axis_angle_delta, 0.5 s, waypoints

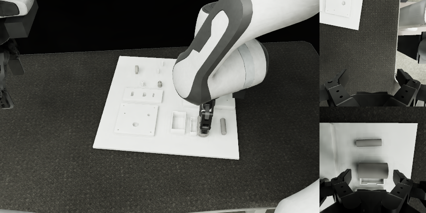R 420 -140 50, 0 0 -100, -98 19 0, 76. L 323 255 296, -4 -1 -100, -100 -1 4, 85. Camera -124 14 706, 67 -4 -74, -8 -100 -1

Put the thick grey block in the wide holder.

right position: -0.2 0.0 -0.5; rotation: 0.46 -0.04 -0.88 0.3; gripper: 7.6
